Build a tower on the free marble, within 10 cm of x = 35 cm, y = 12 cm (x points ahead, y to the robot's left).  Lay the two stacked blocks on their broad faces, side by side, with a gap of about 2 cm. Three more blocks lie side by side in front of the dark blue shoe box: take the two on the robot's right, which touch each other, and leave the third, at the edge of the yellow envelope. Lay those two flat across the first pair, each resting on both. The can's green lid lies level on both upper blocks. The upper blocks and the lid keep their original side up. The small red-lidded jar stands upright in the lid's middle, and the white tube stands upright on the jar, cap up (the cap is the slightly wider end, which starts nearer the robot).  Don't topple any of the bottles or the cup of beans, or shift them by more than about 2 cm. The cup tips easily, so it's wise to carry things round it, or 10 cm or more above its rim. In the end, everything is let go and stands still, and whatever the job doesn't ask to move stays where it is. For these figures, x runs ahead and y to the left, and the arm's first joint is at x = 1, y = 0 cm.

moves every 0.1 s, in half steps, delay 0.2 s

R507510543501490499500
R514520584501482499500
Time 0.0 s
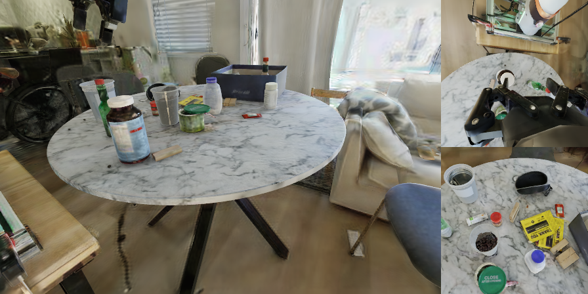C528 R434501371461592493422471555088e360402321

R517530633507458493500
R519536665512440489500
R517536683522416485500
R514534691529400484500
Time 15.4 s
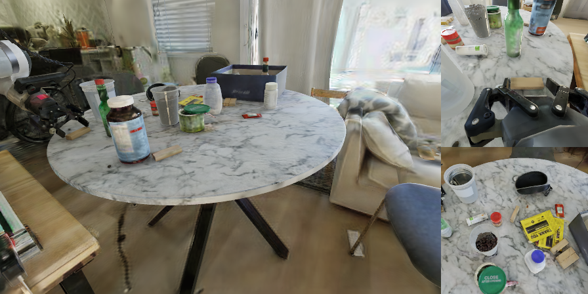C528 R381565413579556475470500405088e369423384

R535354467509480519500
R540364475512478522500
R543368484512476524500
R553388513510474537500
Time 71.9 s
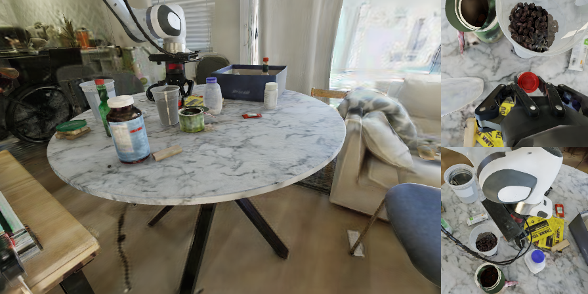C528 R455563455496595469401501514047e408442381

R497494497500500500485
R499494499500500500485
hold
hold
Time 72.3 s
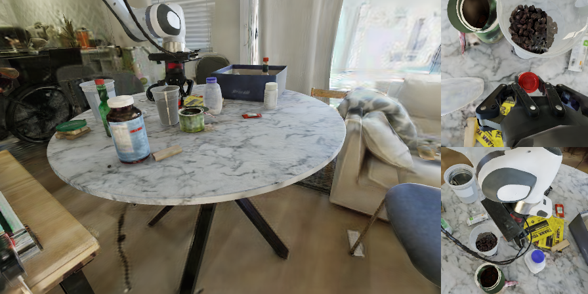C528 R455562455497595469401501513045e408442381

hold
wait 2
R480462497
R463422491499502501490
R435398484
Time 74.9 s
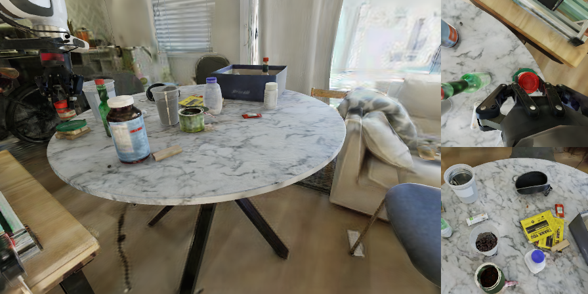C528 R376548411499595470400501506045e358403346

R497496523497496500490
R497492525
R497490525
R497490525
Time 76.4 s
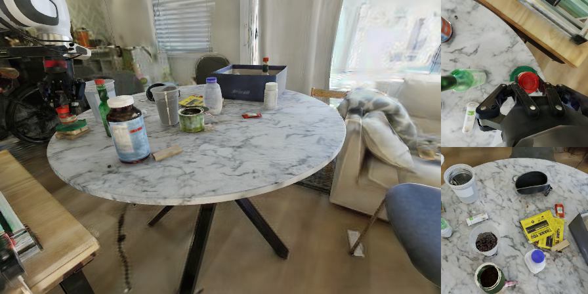C528 R375552413499595468400500504045e363404351

R503504506
R501504504
R501504504
R500504503
R500504503
hold
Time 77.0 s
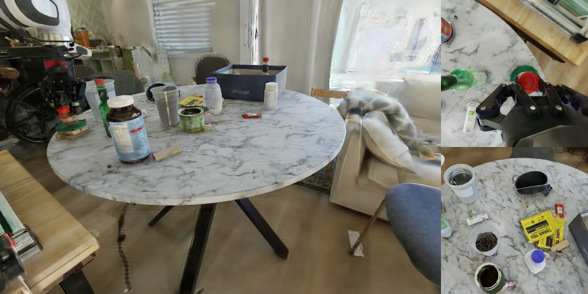C528 R375552413499595468400501505045e363404351

hold
hold
hold
hold
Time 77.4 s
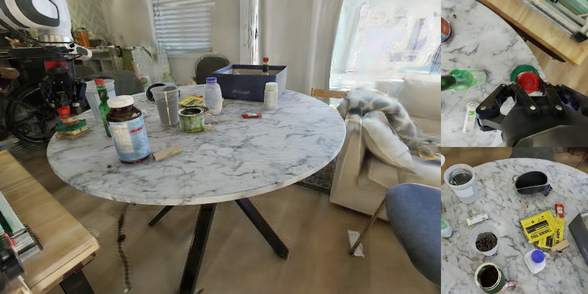C528 R375553414499595469400501505045e364405352

R500502500
R500506500
R500506500501498501531
R500506500501498501531
R500504497500498500531
R500502497500498500522
R500500497500500500513
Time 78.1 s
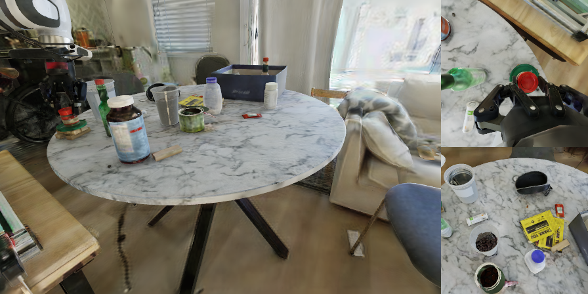C528 R375553414499595469400501505059e364405352

R500496497
R510458502
R518418508504500502500
R542392524507504504500
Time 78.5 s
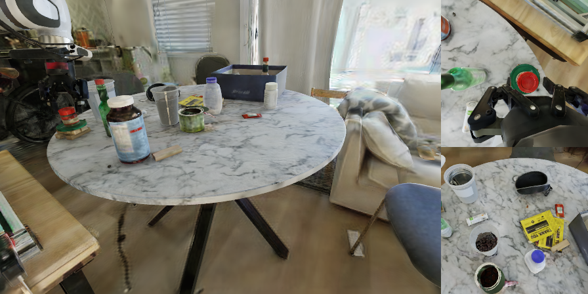C528 R376553414499595469400501505077e364405352

R560378537510508507500
R595392559513512505500
R617414576515514505500
R632448595520518503476
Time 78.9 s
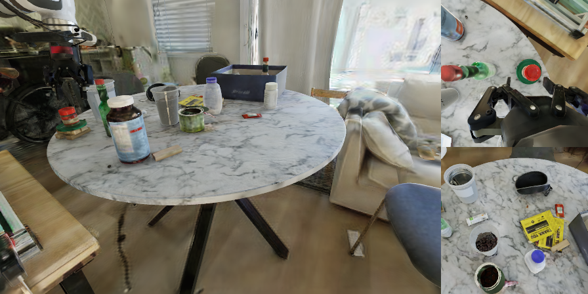C528 R383541419499596473400501508077e360403347

R639474608521520502476
R632514612523520501479
R625546613521520499488
R597584596520518498500
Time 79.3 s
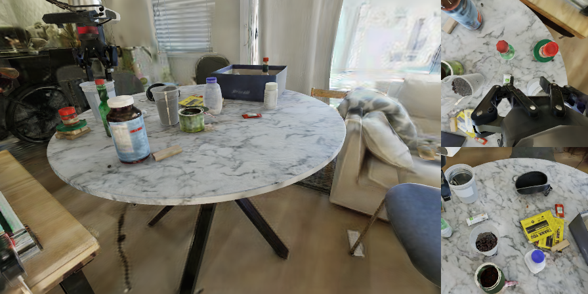C528 R403531433499599485402501518060e365404348

R573606580517516498500
R541614549514510498500
R521612527511508497500
R508588512506506497500
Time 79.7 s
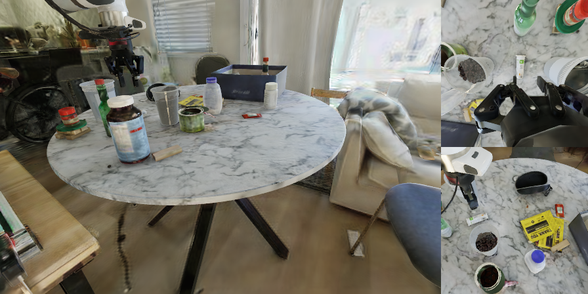C528 R418539445500600496403501526053e378408357

R504566502
R499540496
R499520496
R496504493499498499500
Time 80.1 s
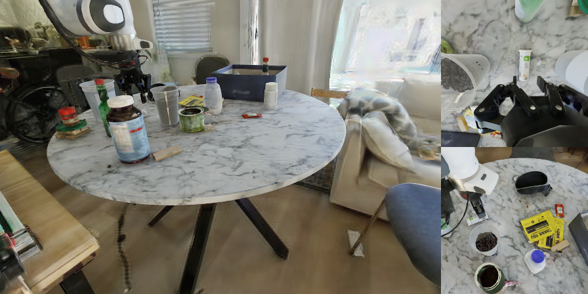C528 R420555449500600501404500529053e387414364

R495494489497498500500
R496494487
R496494487
R496494487
R496494487
R496494487
R496496487
R495496489
R496498490
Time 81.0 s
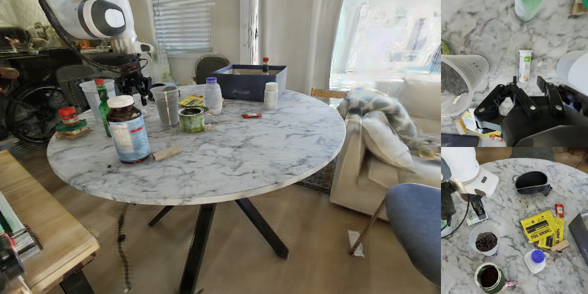C528 R420557449500600501404500529053e388415365

R496496493
R496498496
R497498497
hold
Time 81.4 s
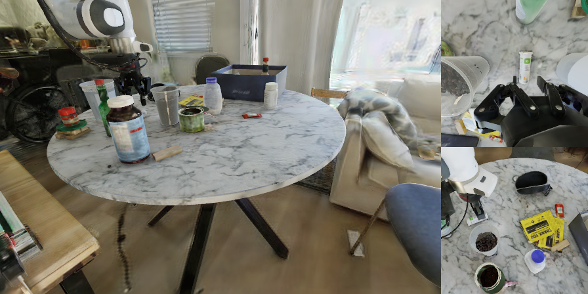C528 R420557447501600500404501528053e387415365

hold
hold
hold
hold
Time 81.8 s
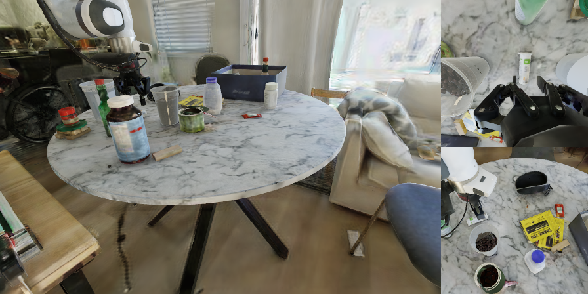C528 R420557447500600500404501528053e387415365

R501530504
R504560510501502499500
R505570511
R507576516
R505560511
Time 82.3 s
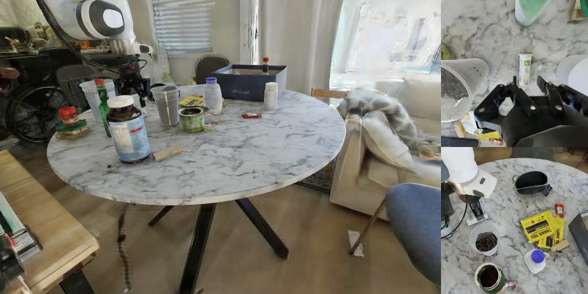C528 R420559446500600499404500528053e387415366

R503544509501500499500
R504528510
R505520514
R507516516
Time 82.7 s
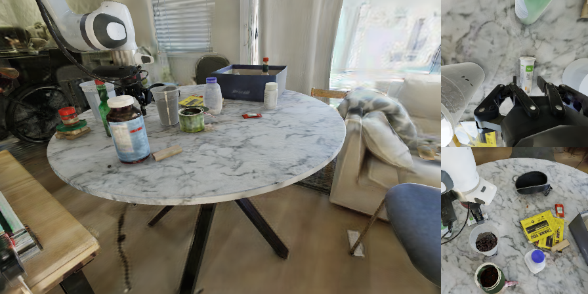C528 R419566445499600498404500528053e390418369

R505516514
R505516514
R505516514
R505516514
R505512511
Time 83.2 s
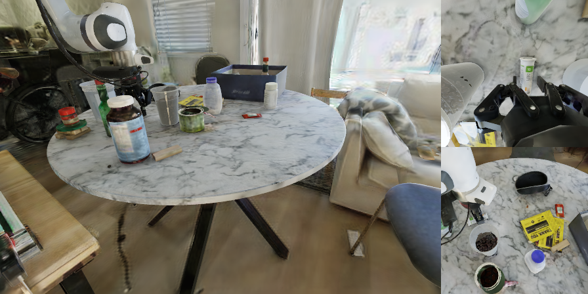C528 R419566445500600499404500528053e390419369

R505506509503500500461
R504500507501500501461
R504498504500500500463
R503496500500500500473
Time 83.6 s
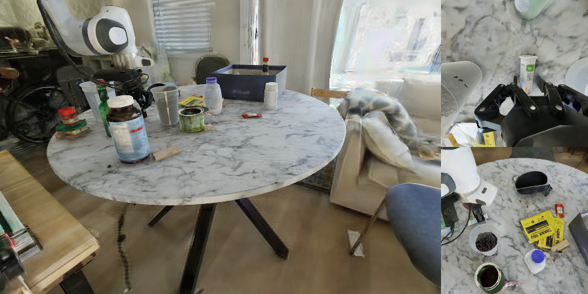C528 R419568447500600500404500528046e391420370

R501498499500500500482
R500498497499500501485
R500498497499500501485
R500498497499500501485
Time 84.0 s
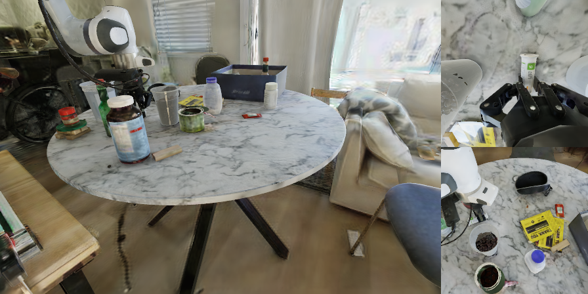C528 R420568447501600500404500528029e392420370

R499498496
R497498497
R497498497
R496498498
hold
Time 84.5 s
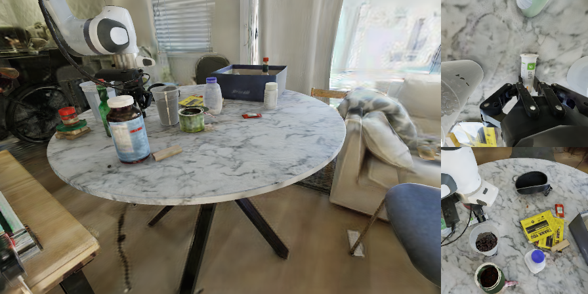C528 R420568447500600500404500529029e392420370

hold
hold
hold
hold
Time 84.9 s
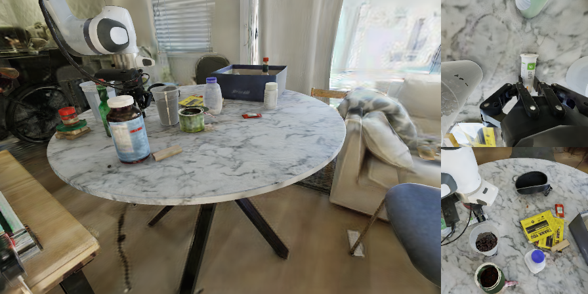C528 R420568447500600500404500528029e392420370

R500456500499496501490
R500414500496494501490
R494380503486486505490
R487362504477478508490
R482360498457462510490
R478368494442450509490
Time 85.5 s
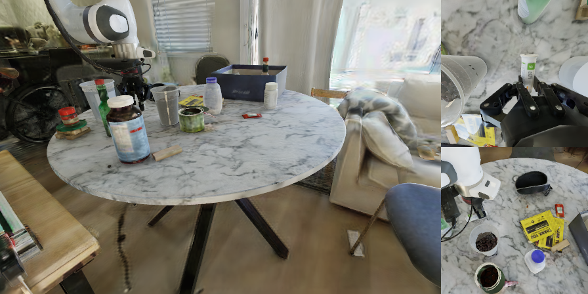C528 R420558447498600494403500523029e389417367

R471370484428440503490
R471374478418434495490
R454390466414428485490
R443406458410426478490
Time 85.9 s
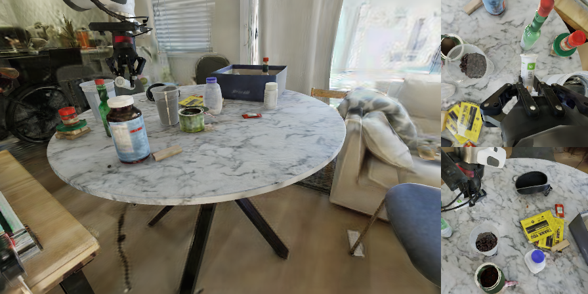C528 R416536442500593463400499498029e384415367

R425440442413424467490
R412464431416422458490
R400490427423422449490
R393508422428422442490
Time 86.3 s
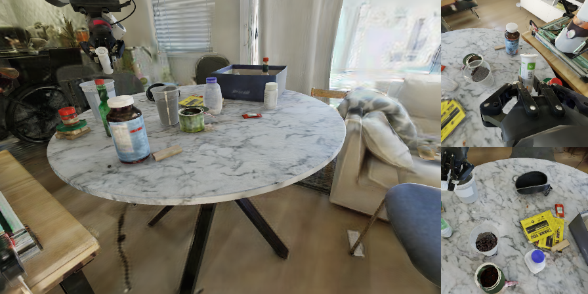C528 R405519433530565430408500460029e377419377

R397536424438428438490
R403558430445432436490
R428578447462448445490
R450588465474460456490
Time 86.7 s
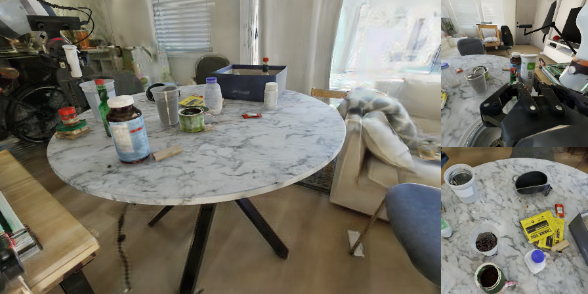C528 R387519421569524432430499429029e366425386

R472592485491478473490
R487590498500490486490
R496568504506498494490
R498550507507500499490
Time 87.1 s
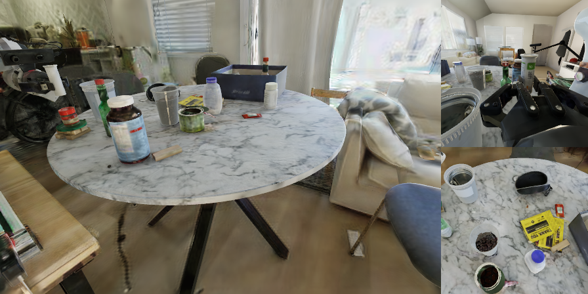C528 R377531414584499446446499416029e357437397

R500528506507500502490
R503514500504498502490
R501510499
R501510499
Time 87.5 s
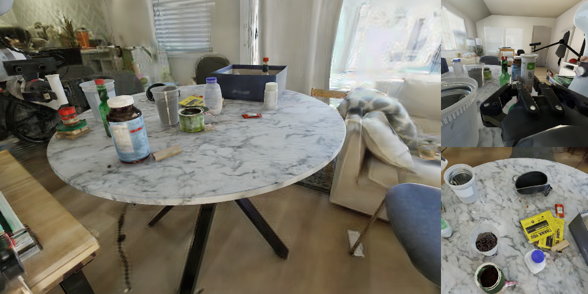C528 R377536414584498445445499416029e357441400

R501510499
R501510499
R501510499
R501510499
R501518499
R500524500
R501520499
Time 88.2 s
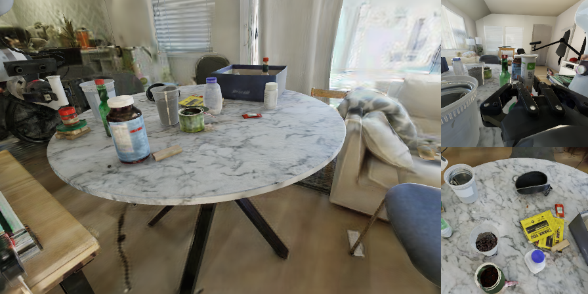C528 R377537414584499445445499416029e357442400

R500518497
R500512497
R500508497
R500506497
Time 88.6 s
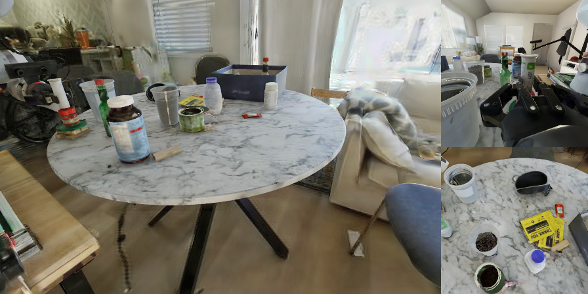C528 R377539414584500446446499416029e356442401

R500506497
R500506497
R499506499
R500504500
hold
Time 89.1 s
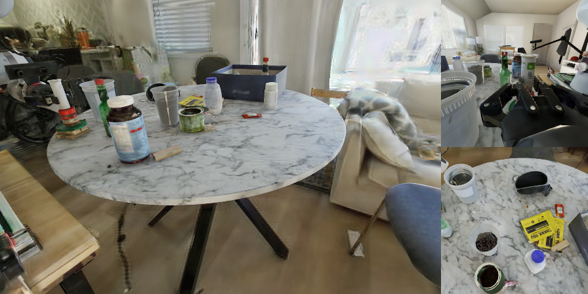C528 R377540414584500446446500416029e356442401

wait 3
R501502501
R501506501
R501506501500500500531
R501506501501500501531
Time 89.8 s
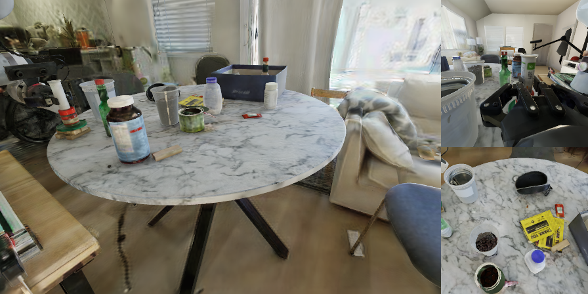C528 R377540414584499446446500416029e356443401

R500506500501500501531
R500504500500500500522
R500500500500500500513
R500496500
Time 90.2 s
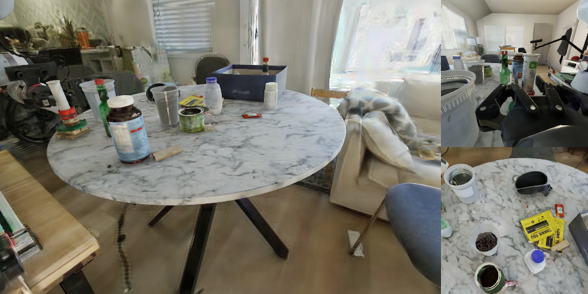C528 R377541414584500446446500416047e356443401

R471486519499502501500
R441478537496502501500
R421452550
R408432552494504503500
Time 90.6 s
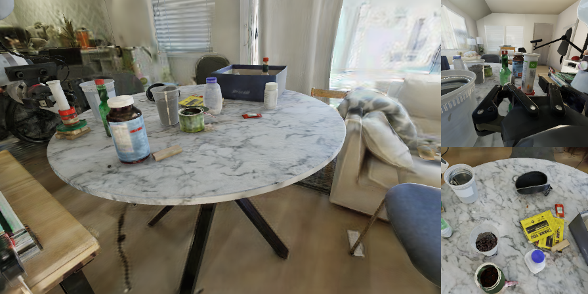C528 R376541415585500447447501415060e355443401

R417418540494506503500
R431412530494508503500
R459426515496508501500
R479442504497508503500
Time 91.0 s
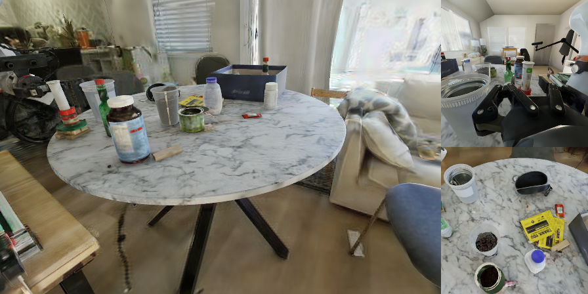C528 R366532422586499449449501414060e350443401

R487458495497508503500
R492468491496508504500
R490474490496506504500
R490478490496506504500
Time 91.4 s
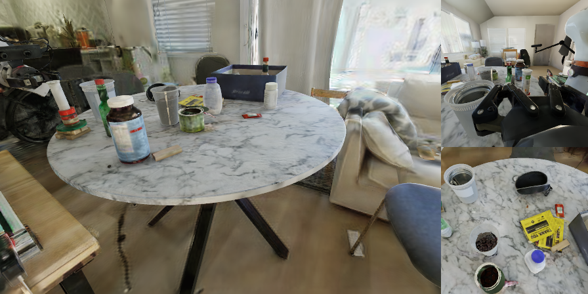C528 R363526425586499449449503414060e348441399

R490478490496506504500
R490480490496506504500
R490480490496506504500
R492482491496506504500
R497486494
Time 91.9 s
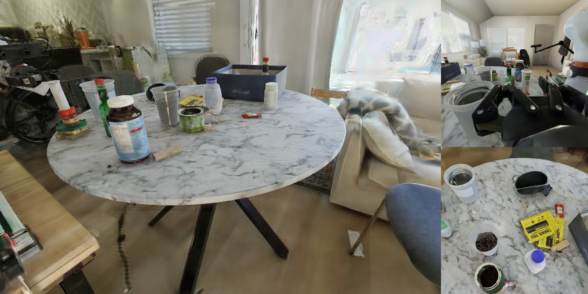C528 R363526425586500448448502414060e348441399

R500494497
hold
R504504499
R503504500
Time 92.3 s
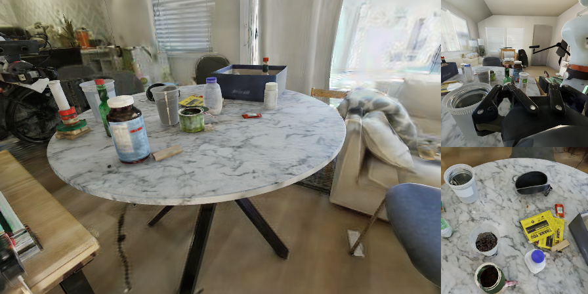C528 R361523424584500447447500416060e348439398

hold
R499504499
R497504500
R497504500
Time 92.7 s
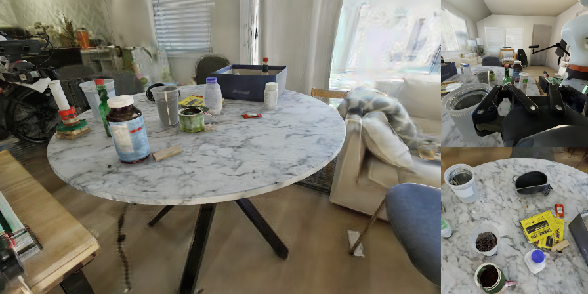C528 R362523424584500446446500416060e349439398

hold
hold
hold
hold
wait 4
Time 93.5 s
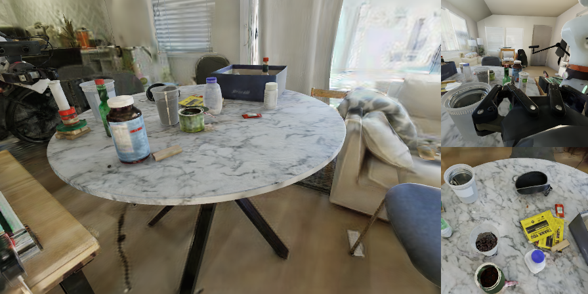C528 R362523423584500446446499416060e348440398

hold
hold
hold
hold
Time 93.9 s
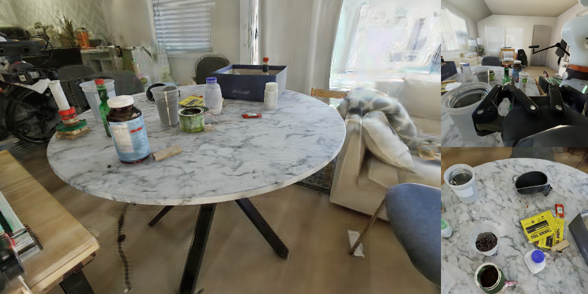C528 R362523423584500446446499416060e348440398

hold
hold
hold
hold
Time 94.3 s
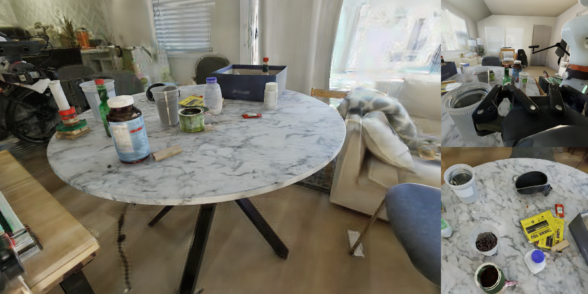C528 R362523423584500446446500416060e348440398

hold
hold
hold
hold
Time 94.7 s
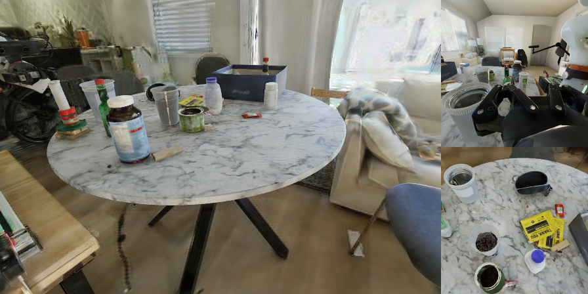C528 R362523424584500446446500416060e348440398

done
